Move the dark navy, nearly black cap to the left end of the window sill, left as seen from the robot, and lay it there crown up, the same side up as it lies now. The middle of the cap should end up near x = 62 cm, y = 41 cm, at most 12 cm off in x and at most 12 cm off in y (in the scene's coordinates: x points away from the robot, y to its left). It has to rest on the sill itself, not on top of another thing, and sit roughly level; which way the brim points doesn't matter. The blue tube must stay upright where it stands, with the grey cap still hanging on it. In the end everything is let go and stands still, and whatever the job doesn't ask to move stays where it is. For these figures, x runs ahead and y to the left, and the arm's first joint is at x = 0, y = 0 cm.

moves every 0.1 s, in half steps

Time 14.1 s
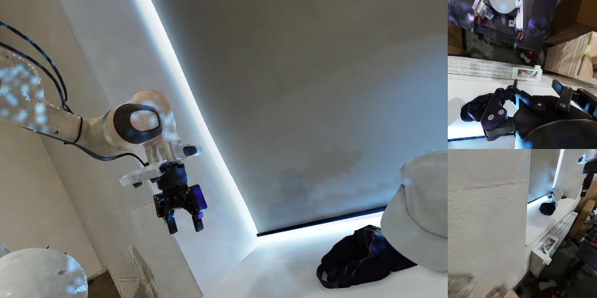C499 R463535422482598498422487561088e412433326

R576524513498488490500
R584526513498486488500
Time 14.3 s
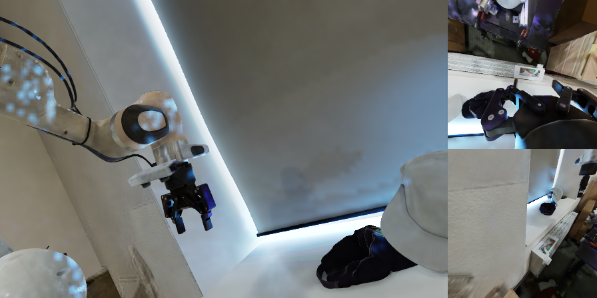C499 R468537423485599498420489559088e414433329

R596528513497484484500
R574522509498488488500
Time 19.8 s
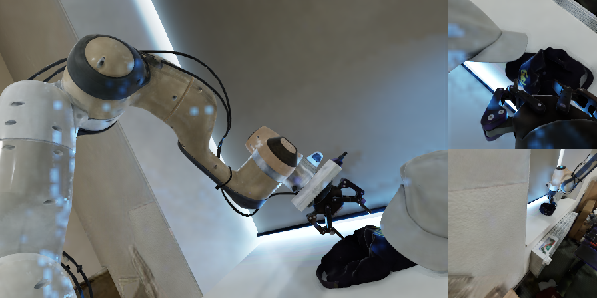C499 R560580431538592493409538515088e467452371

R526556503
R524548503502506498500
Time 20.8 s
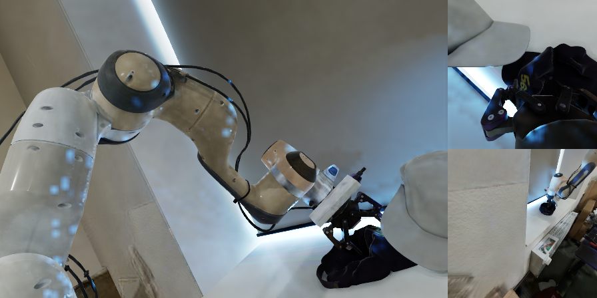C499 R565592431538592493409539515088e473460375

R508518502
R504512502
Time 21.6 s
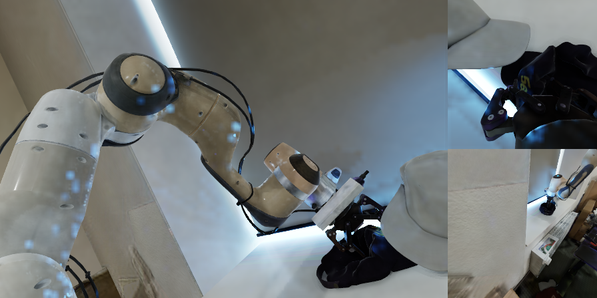C499 R565594431538592493409539516086e474461376

R500500502500502500460
R500500502500502500460
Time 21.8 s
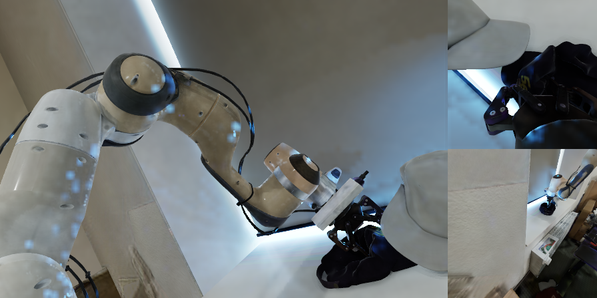C499 R566594431539592493410539517070e474461376

R498500500500500500460
R496504500500500500460
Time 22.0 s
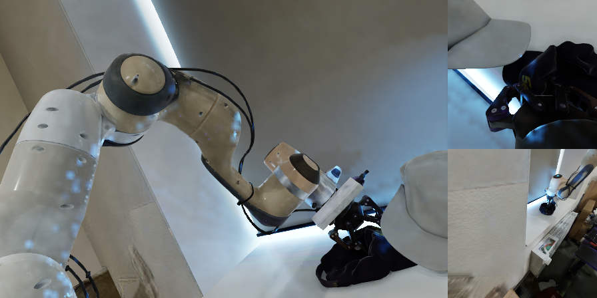C499 R566594431539592493410539517065e474461376

R494502498498500500460
R494502498500500500460
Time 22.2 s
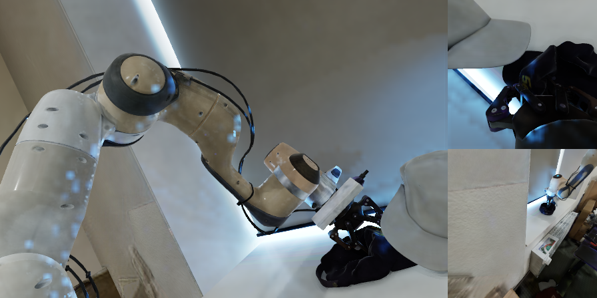C499 R566594431539592493410540517065e474461376

R494502498
R496502498
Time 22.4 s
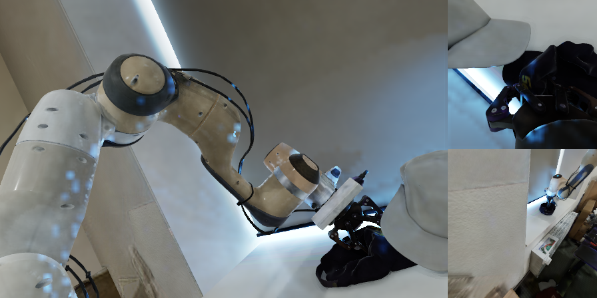C499 R566594431539592493410540517065e474461376

R496502498
R496502498
R496502498
R496502498
R496502498
R496502498
R496502498
R496502498
R496502498
R496502498
R484494511
R473484525
R455470544
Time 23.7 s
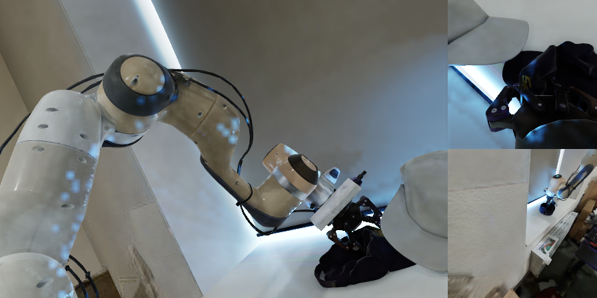C499 R565594433539592493410540517065e473461377

R446456556
R453452544
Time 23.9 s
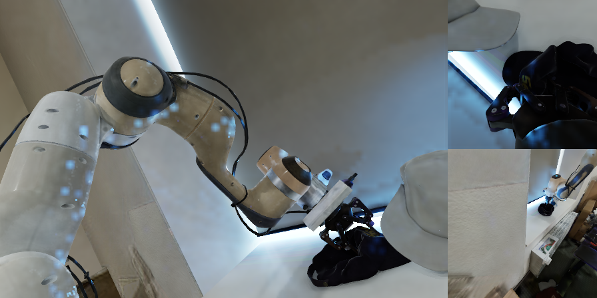C499 R561593438539592494410540516065e471461379

R453438540
R453430540
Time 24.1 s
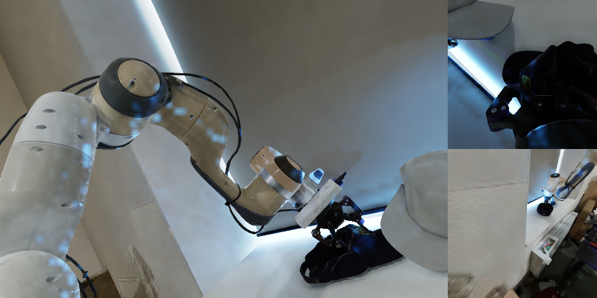C499 R558590442540592494410540516065e469460379

R451428538
R449430540
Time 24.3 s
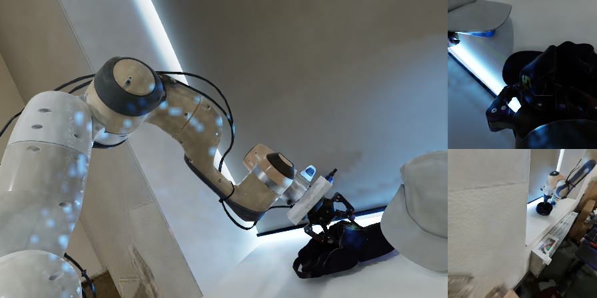C499 R554587446540591494410541516065e467458380

R461446523
R476460507
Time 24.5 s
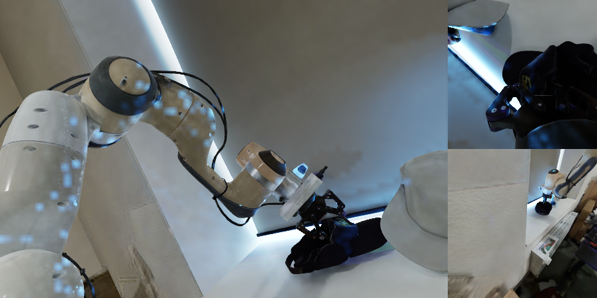C499 R552584449540591494410541516065e465457380

R488472494498504504490
R494478488498504504490
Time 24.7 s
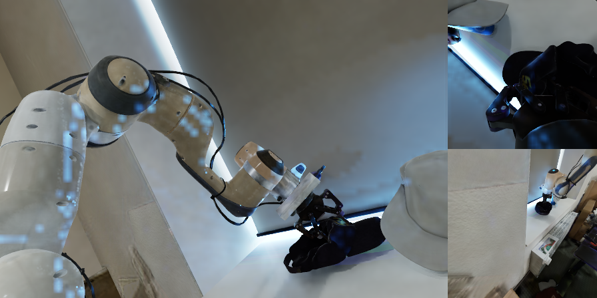C499 R551584449540591493410541516065e464457380

R496478490
R496478490
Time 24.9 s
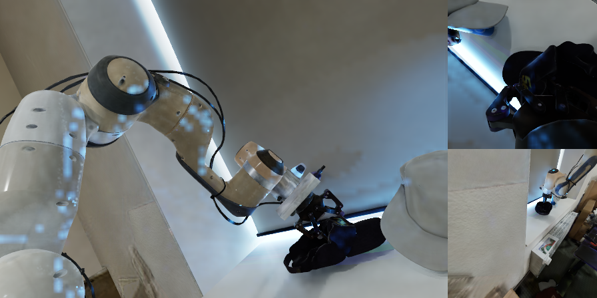C499 R551583449540591493410540517065e464456379

R496478494
R496482496
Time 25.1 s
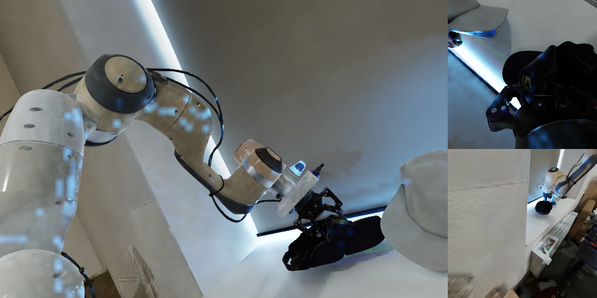C499 R551582448539592492410540518065e464455379

R498490496
hold
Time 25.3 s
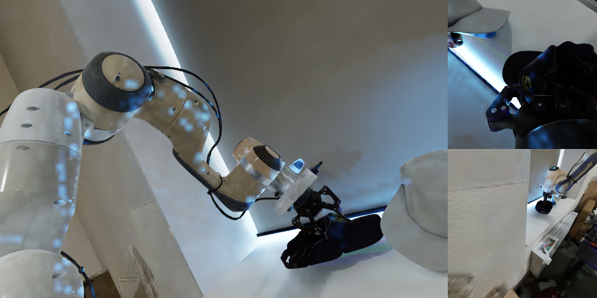C499 R550580448539592492410540518065e464455378

hold
R500506500
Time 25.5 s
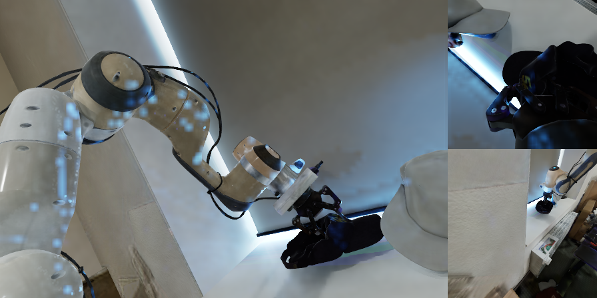C499 R550580448538592492410539517065e464455378

R500504502
R502502504
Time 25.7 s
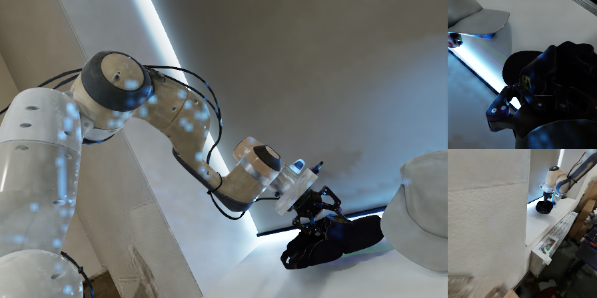C499 R550581448538592492410539517065e464455378

R502502504
R504502504
R504502504
R504502504
R504502504
R504502504
R504502504
R504502504
R504502504
R504502504
R504502504
R487502520500496500490
R471502539500492500490
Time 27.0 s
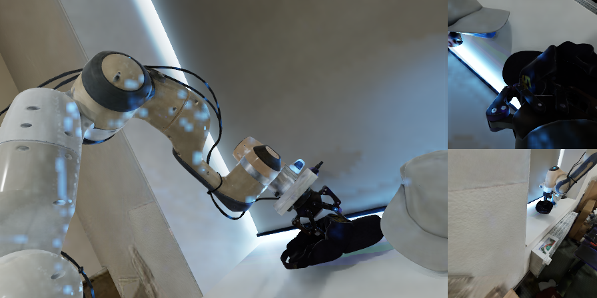C499 R550581449538592493409539516065e464455378

R452502558500486500490
R438502570500484500490
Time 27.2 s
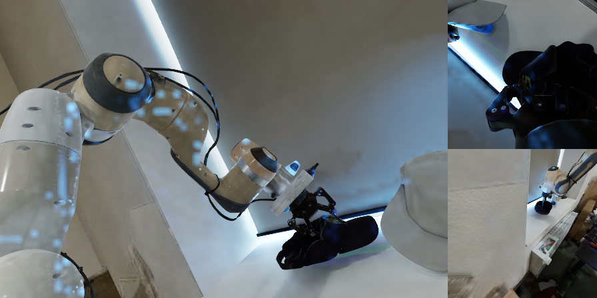C499 R546581453538592494409539514065e463455379

R440502568500484498490
R440502566498484498490
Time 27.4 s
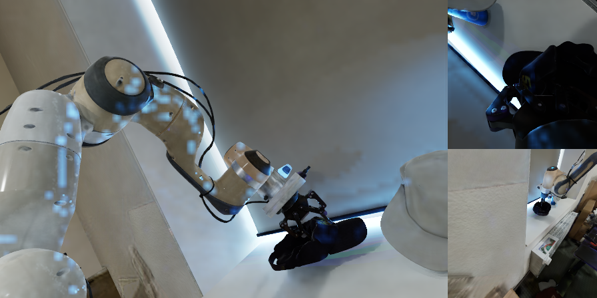C499 R541581458538592496408538510065e461455380

R442502566498484498490
R440502568498482498490
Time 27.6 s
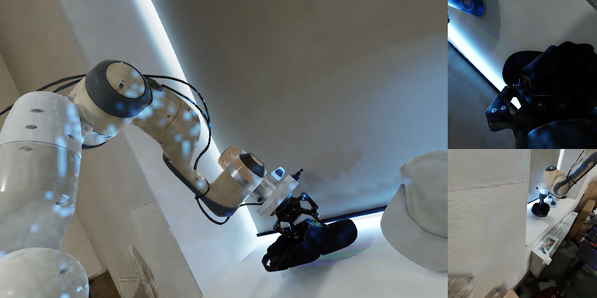C499 R536581464538593498408538506065e460455382

R456500552498486496490
R456500552496486496490
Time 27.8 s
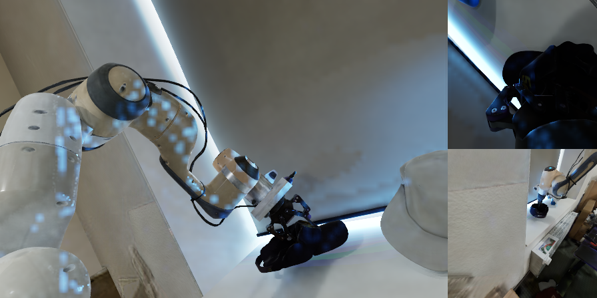C499 R532581468538593500407538503065e459456383

R454500556496486496490
R448500564496484496490
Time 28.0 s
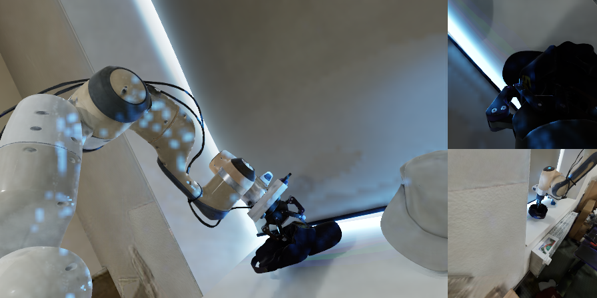C499 R528581473538593502407538500065e458456385

R458500549496486496490
R456500552494486496490
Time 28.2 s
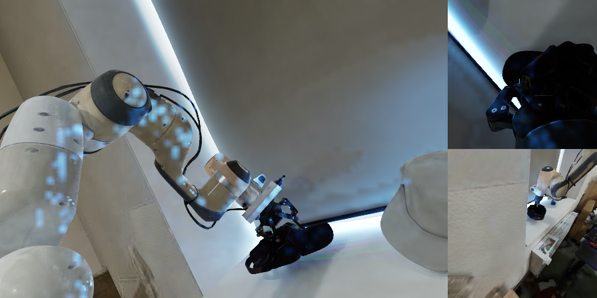C499 R524581478537593504407537497065e457457386

R454500554494484494490
R448500560494484494490
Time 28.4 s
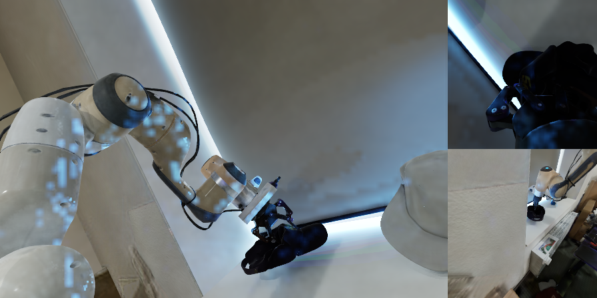C499 R520581482537593505408538493065e456458388

R458500549494486494490
R456500552494486496490
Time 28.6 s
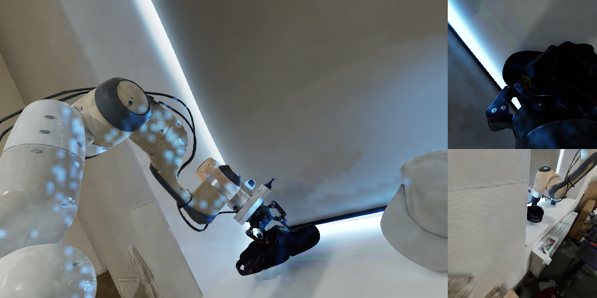C499 R515582486537593506408538490065e455459389

R454500556496484496490
R448500562496484496490
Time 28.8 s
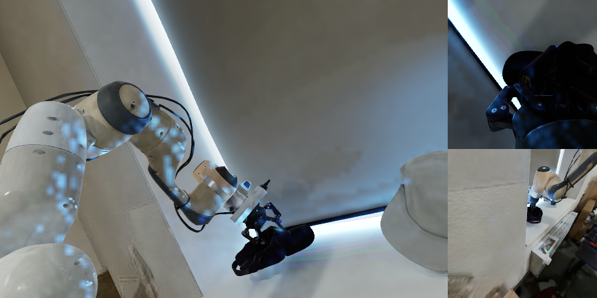C499 R512581491537593508408538486065e454460391

R462500547496488494490
R458502549494486494490
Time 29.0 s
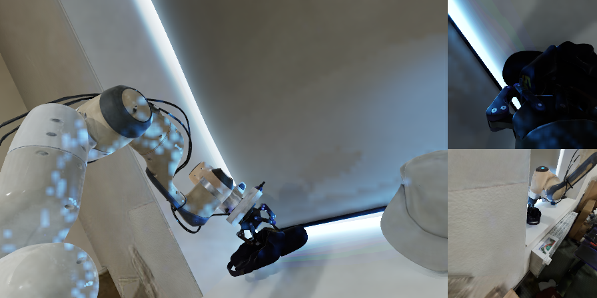C499 R508581495536593510409538483065e453461392

R456504556494484494490
R458504553494484494490
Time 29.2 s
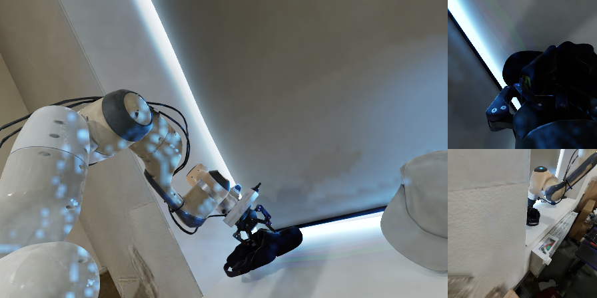C499 R504582499536593511410538479065e453462394

R462516549496486494490
R469526541496488494490
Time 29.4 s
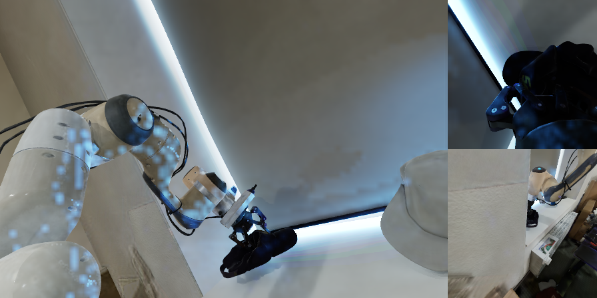C499 R500582503536593512411538476065e452464396

R477530533496492494490
R487534522496494494490
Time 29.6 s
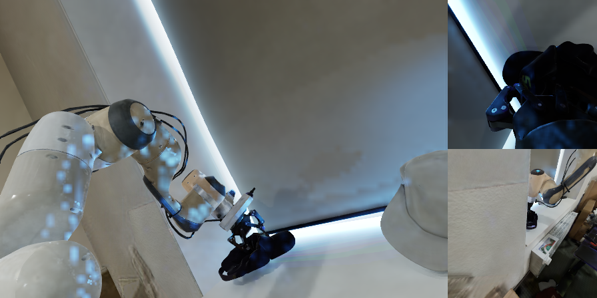C499 R498585505536593512411538474065e452466397

R495532516496498494490
R500530510496498494490
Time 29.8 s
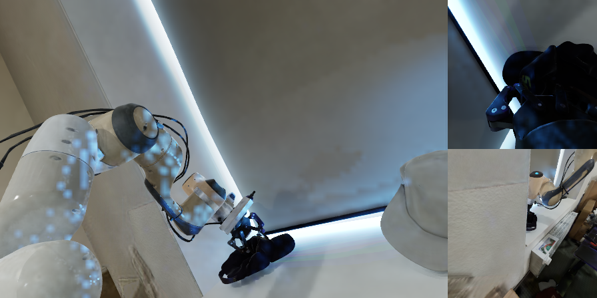C499 R497588506535593512411537473065e452468399

R504524508
R504520506
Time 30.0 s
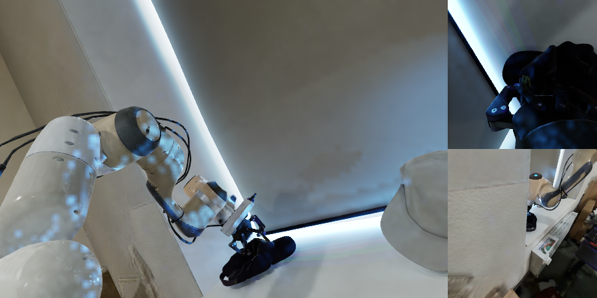C499 R497590506535593512411537473065e452469400

R504516504
R504516502
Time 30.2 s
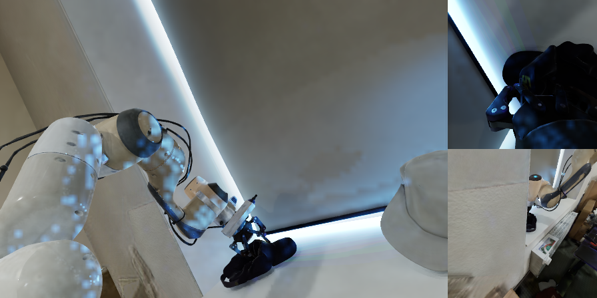C499 R497591507535593511411537472065e452470400

R504518502
R504514502
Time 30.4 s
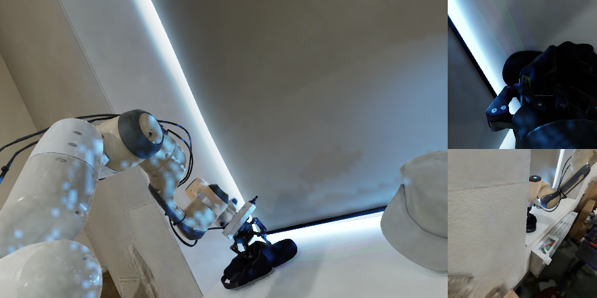C499 R497592506535593511411537472065e452471400

R504508504502502494490
R504502504502502494490
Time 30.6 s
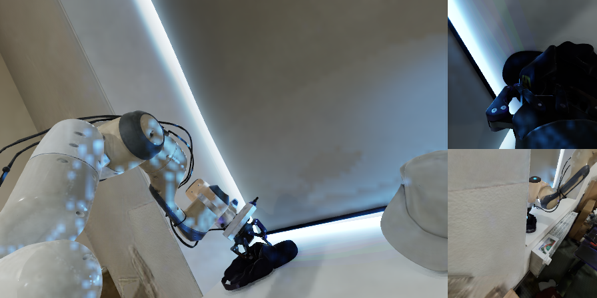C499 R497593506535593511411537472065e453471401

R504500504502502494490
R504498502502502494490
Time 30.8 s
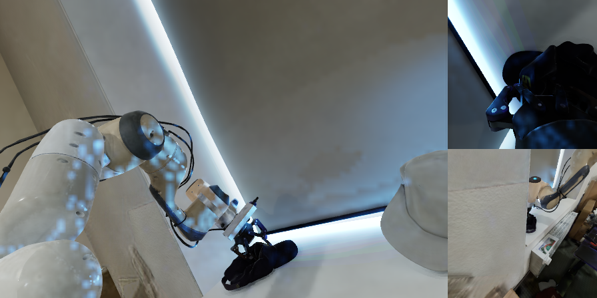C499 R497593507535593511411537472065e452471401

R504500502502502494490
hold
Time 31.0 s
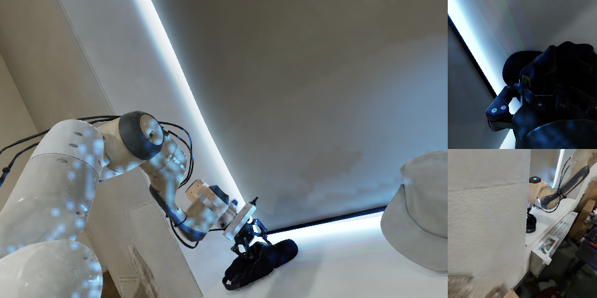C499 R497593507537592511412538472065e452471401

hold
hold
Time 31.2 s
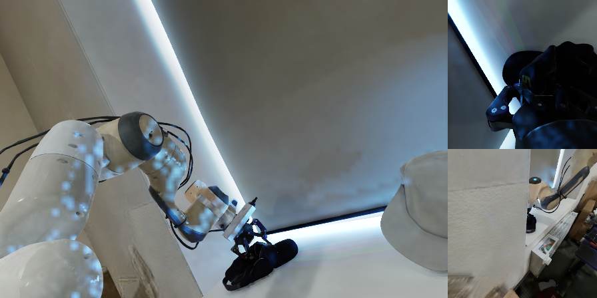C499 R497593507538592511412539473065e452472401

hold
hold
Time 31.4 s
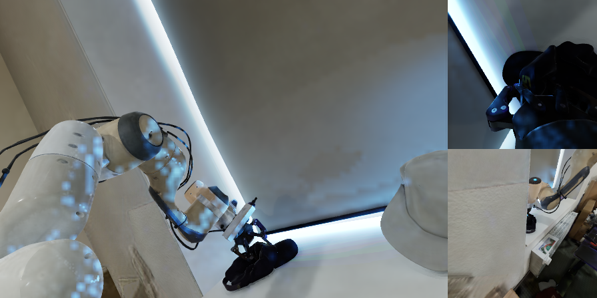C499 R497593507538592511412539473065e452472401

R502500500500500500524
R500500500500500500524
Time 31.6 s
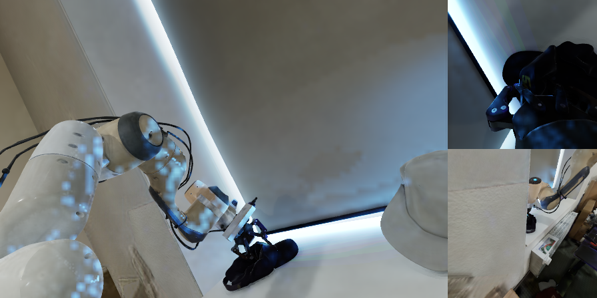C499 R498593507538592511412540473068e452472401

R500500500500500500524
R500500500500500500516
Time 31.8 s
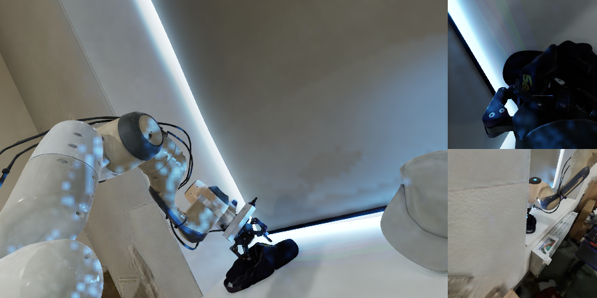C499 R498593507538592512412540473085e452472401

R500500500500500500507
hold
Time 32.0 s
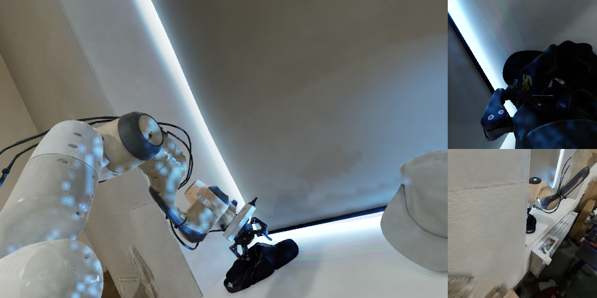C499 R498593507538592512412540473088e452472401

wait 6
R492478496
R484458493
R472424487
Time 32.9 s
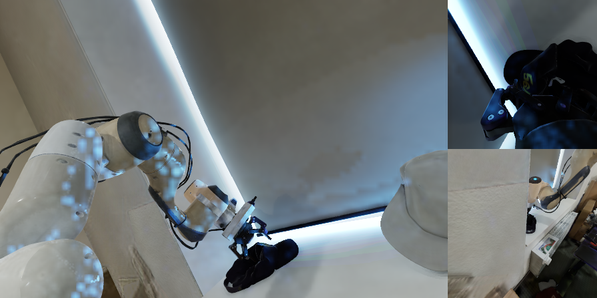C499 R497591508538592513412540473088e451471401

R459396475
R455382460
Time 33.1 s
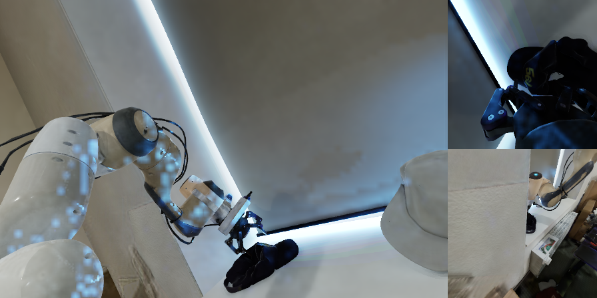C499 R496584509539591514413541473088e450467399

R452378446494502502500
R456388437492502504500
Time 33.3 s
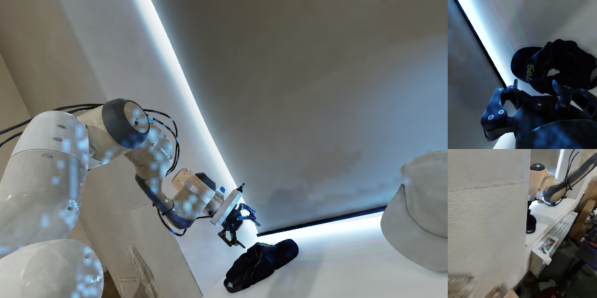C499 R494575508540591515413542474088e448462396

R458402435492502504500
R468436443492500504500
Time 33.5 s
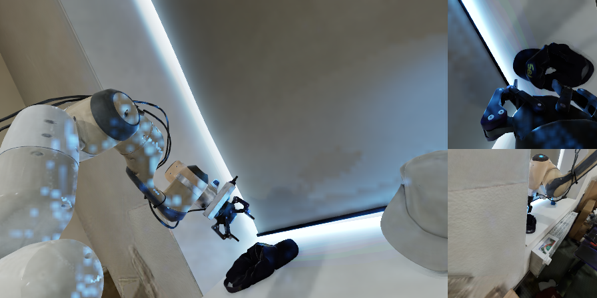C499 R492568506540591514413542475088e446458392

R474466451492498504500
R481490459492498506500
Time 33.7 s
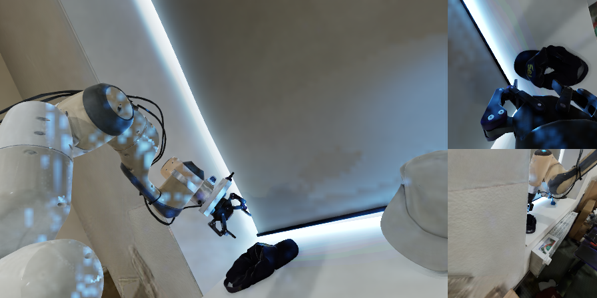C499 R491565505540590514413543475088e445455390

R485500464492498506500
R487500470492496506500
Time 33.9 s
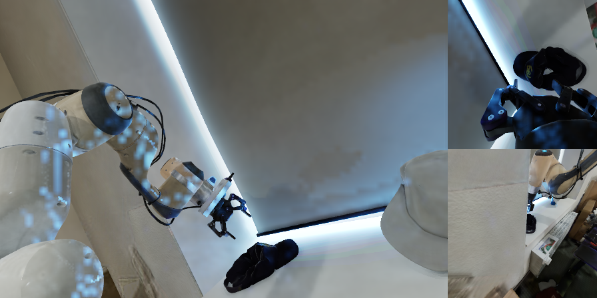C499 R490566504540591513413542475088e445455390

R487498474492496506500
R491494478494498504500
